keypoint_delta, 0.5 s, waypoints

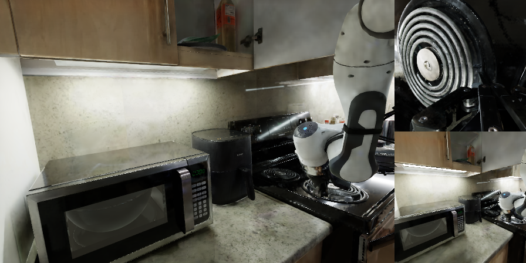R 479 379 702, 45 82 36, -60 58 -56, 0. Camera 455, -1 15 99, 100 5 0

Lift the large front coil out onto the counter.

R520437508530459524530473524
